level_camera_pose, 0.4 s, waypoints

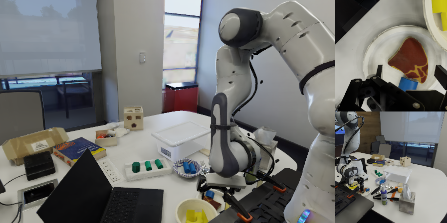R 211 634 684, -3 100 -1, -100 -3 6, 87. Camera 664, 1 34 94, 100 -3 0
R553659421497600499400497506087

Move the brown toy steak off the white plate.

R552663422495600500400495506087
